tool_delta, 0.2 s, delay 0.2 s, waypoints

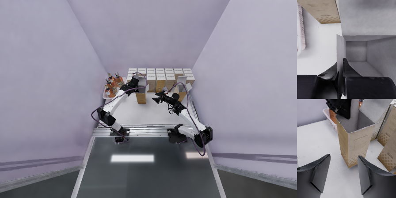R 66 648 430, -87 2 49, 49 1 87, 54. L -124 688 544, 3 65 76, 100 0 -4, 3. Camera 956, 1 85 53, 100 -1 0

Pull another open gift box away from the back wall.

R499500500500500500499 L478498504504499497498
